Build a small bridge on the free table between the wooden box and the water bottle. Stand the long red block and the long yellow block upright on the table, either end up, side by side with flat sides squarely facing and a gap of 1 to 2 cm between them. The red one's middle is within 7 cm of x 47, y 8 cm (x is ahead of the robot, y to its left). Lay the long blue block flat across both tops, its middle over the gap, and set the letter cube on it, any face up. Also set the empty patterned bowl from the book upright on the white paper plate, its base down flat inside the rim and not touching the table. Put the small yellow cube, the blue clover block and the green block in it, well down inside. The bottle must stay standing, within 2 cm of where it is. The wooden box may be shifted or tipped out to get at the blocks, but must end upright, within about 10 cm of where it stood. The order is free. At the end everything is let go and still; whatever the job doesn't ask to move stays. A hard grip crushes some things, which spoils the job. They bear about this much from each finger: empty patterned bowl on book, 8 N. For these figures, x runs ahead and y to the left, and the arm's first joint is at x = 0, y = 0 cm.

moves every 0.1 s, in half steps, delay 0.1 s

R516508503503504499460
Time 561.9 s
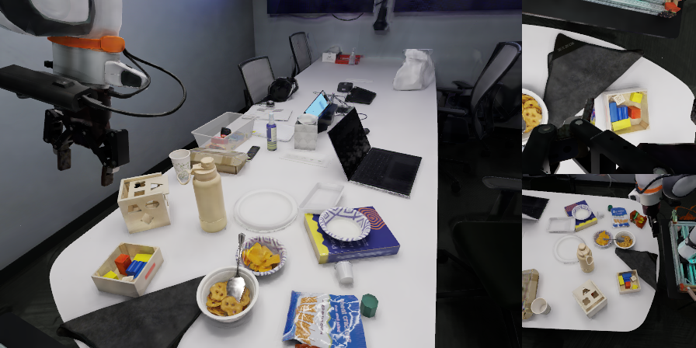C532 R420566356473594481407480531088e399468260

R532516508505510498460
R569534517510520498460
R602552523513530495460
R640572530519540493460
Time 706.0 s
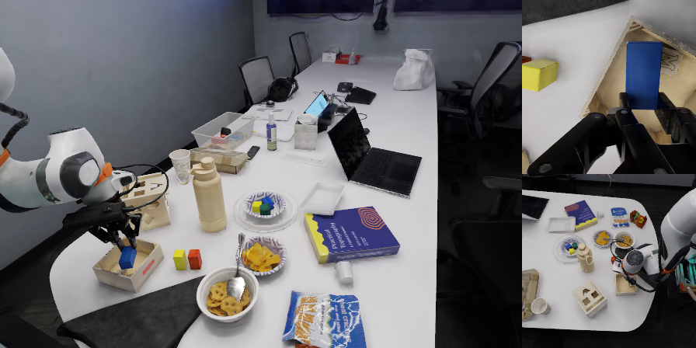C532 R403644392513599496402512483029e391483334

R549468499504444506490
R562458494503432508490
R565448488504424511490
R564444486506420511490
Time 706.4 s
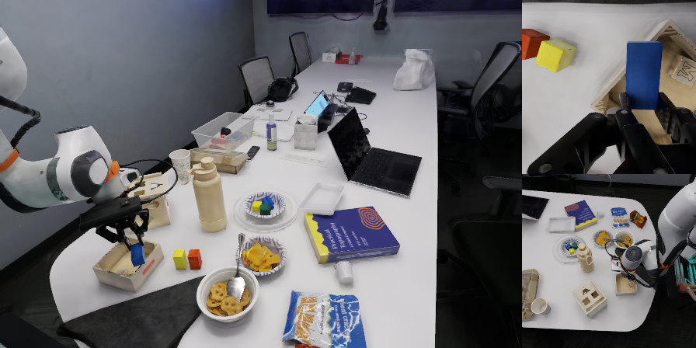C532 R411642393512599499411510455029e397481333

R562444485506418511490
R561450482507416510490
R560456484507416508490
R562466485510416507490
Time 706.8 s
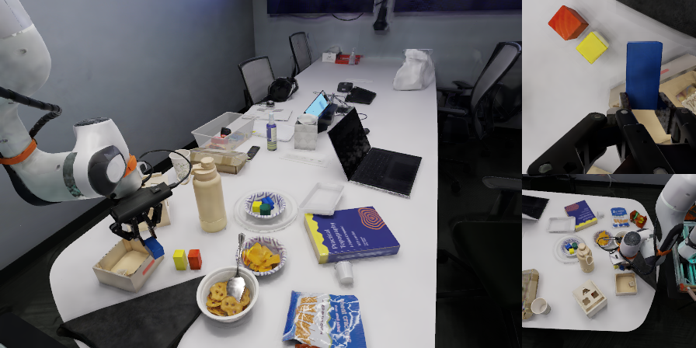C532 R419637392507600503432507427029e407478330

R562472485511414505490
R562478485512416503490
R564482486513418501490
R554494488513428500490
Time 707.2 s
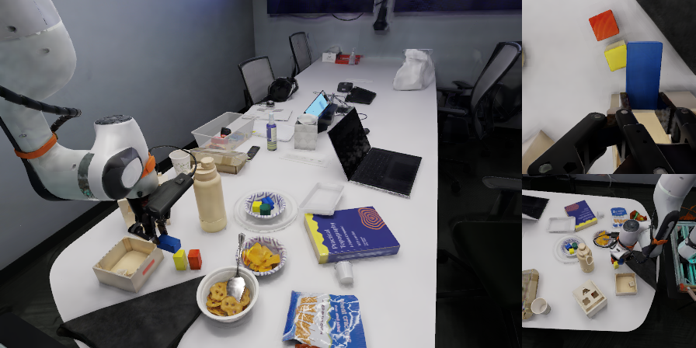C532 R428635391501600508466508406029e418477326

R547508489512438499490
R529522489509456500490
R512532492506472501490
R502526496504484500490
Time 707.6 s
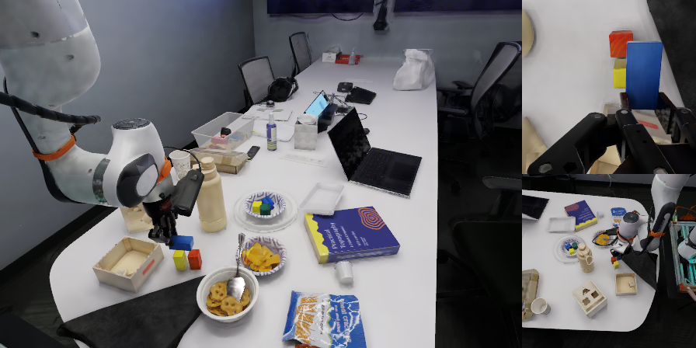C532 R435637390498599511494511401029e426478325

R499516502504490500490
R505504504505492498490
R508498506505492498490
R508496506505494498490
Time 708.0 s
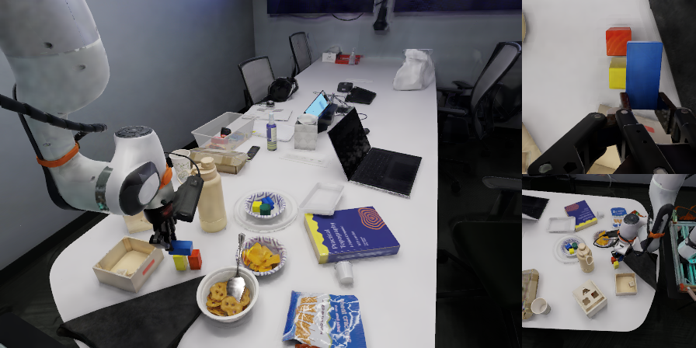C532 R434639389497599511496511401029e428479327

R508496506505494498490
R507498503503496497490
R507500499
R503500497
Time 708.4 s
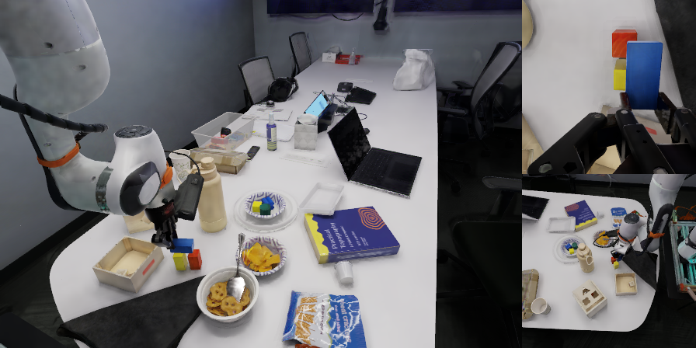C532 R435639390498599513498513401029e428479327

hold
R495500497
R495500497
R497500497
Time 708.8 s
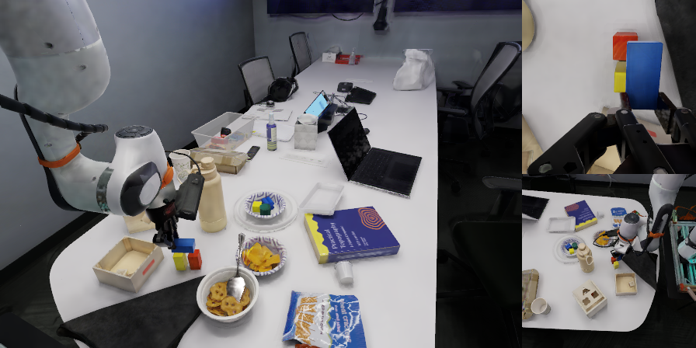C532 R435639390498599513499513401029e428480327

hold
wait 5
R499506511
R499512522
R498522532500504500490
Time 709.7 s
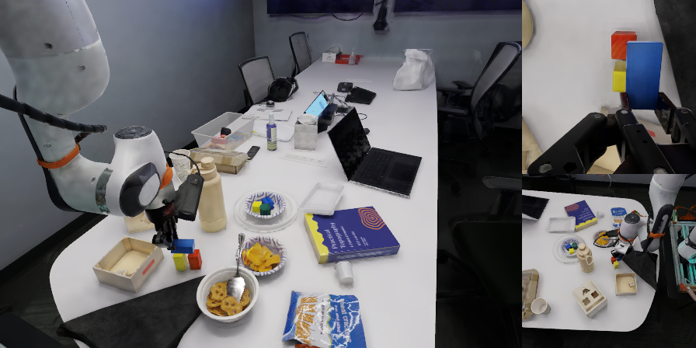C532 R435639390498599513499513401029e428480327

R498532543
R498536537
R498538528
R501534518
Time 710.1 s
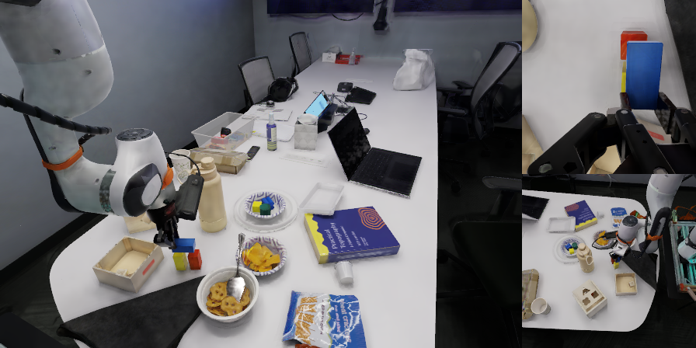C532 R435642393499599514499513401029e427482331

R501530512
R501520512
R501514512
R502508514
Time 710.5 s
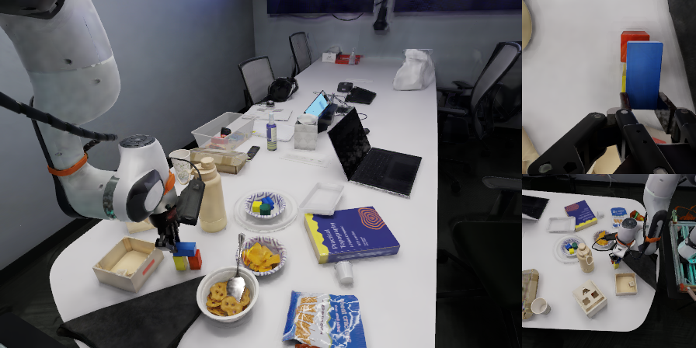C532 R435645393498599513498513401029e428484334

R502506514
R502504514
R500504513
R499506511500504500527
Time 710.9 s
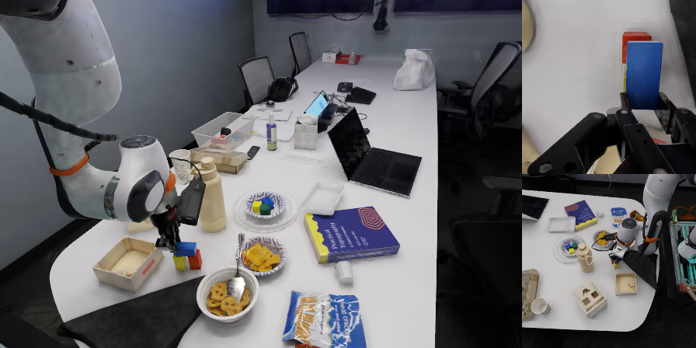C532 R435645394498599514498514401029e428485334

R499506506499502502527
R499504502499502502527
R500502500499500502519
R501500498500500500510
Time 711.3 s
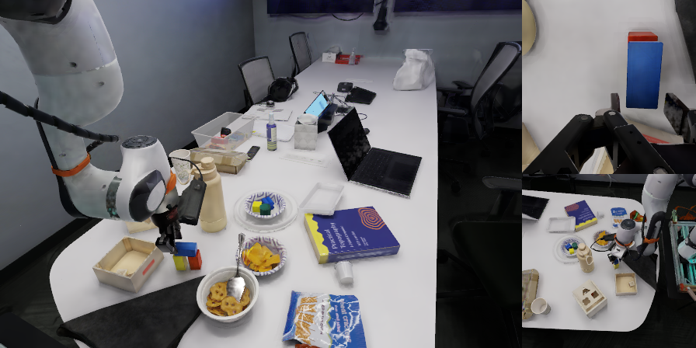C532 R435646395498599514497514401055e428486335

hold
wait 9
R498484490
R497470483
R494440484499502502500
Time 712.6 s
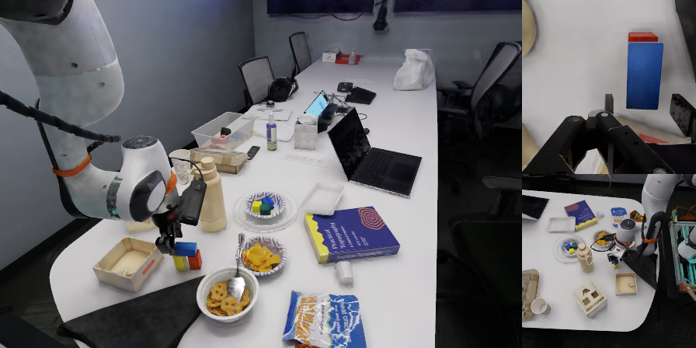C532 R435646395498599514496514401057e428485334

R491412487497504501500
R477420483493524501490
R464438479490544502490
R438466471485568504492
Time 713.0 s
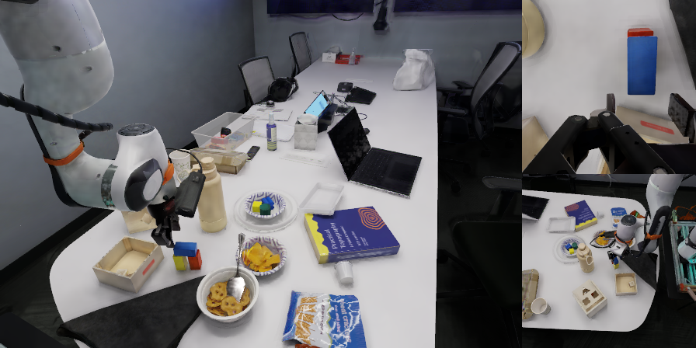C532 R434637395499599514487513402046e426480329

R419490469483584508500
R410502471481594509500
R409508473481600509500
R412508475480602504500
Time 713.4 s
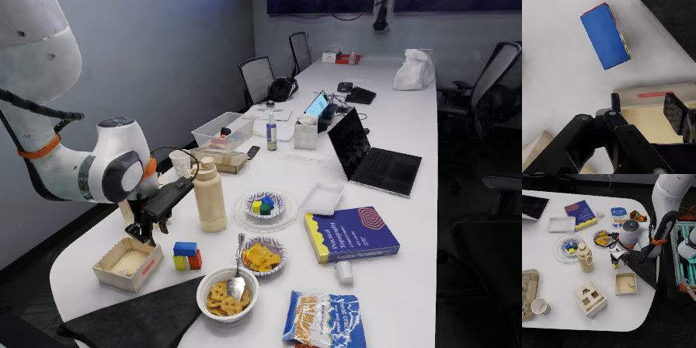C532 R422637391498600506445504417046e417478328

R416510477481604502500
R417510479479604502500
R416510481480602500500
R423510486482594501500
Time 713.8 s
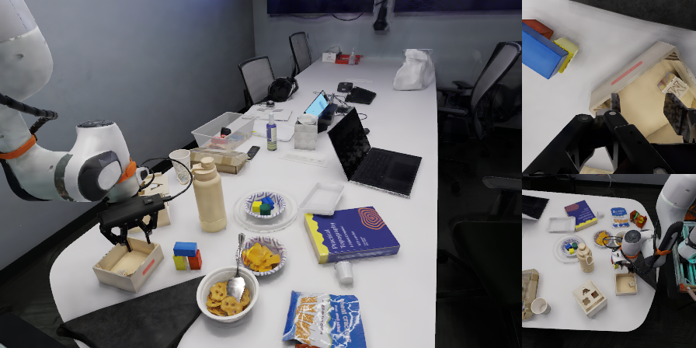C532 R410639387498600498410498456046e408478329

R429512491483586499500
R443528494485570500500
R455544497487556499500
R472550498489536499500
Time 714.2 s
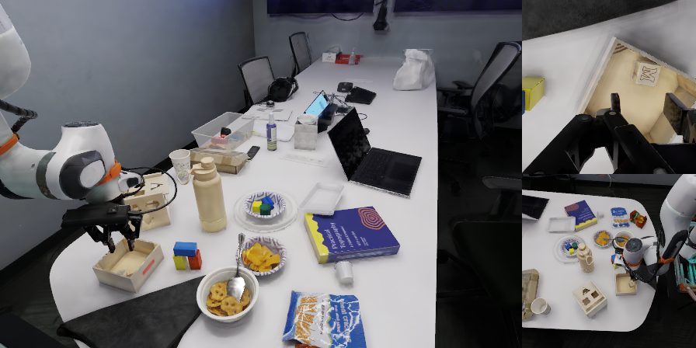C532 R401641386497600493400497494046e403479331

R484552501491520500500
R490538507496510500500
R491526509497506501500
R490514511
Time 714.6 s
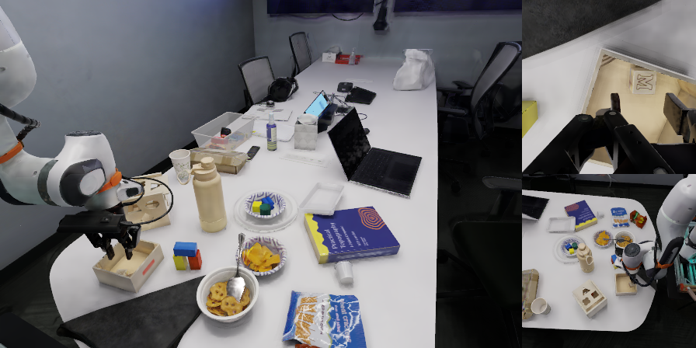C532 R400646384497599490400497501046e401482335

R490508511
R491506509
R490506508
R490506507
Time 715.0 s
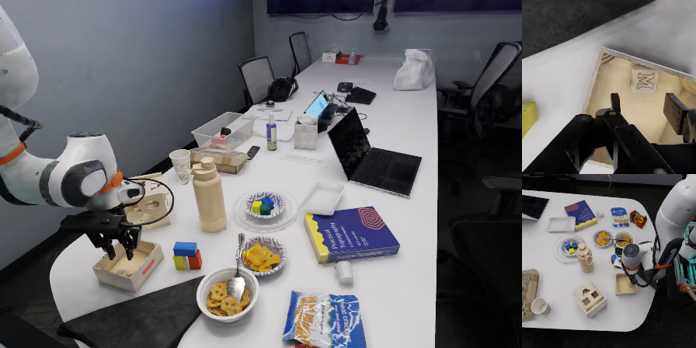C532 R400647385496599490400497503046e401483336

R491506505
R493504501
hold
hold
